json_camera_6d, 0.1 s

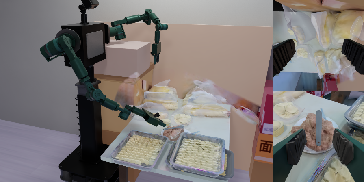R 186 232 1793, 80 42 44, 32 32 -89, 44. L 174 -259 2208, -1 94 34, 31 -32 90, 80. Camera 967, 0 -94 -34
{"right": {"position": [0.186, 0.232, 1.793], "rotation": [0.513, -0.850, -0.118, 0.322, 0.319, -0.891], "gripper": 0.044}, "left": {"position": [0.174, -0.259, 2.208], "rotation": [-0.951, -0.112, 0.288, 0.309, -0.318, 0.896], "gripper": 0.080}}

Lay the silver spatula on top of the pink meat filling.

{"right": {"position": [0.161, 0.214, 1.773], "rotation": [0.530, -0.841, -0.109, 0.320, 0.318, -0.892], "gripper": 0.044}, "left": {"position": [0.174, -0.259, 2.208], "rotation": [-0.951, -0.111, 0.288, 0.309, -0.317, 0.897], "gripper": 0.080}}
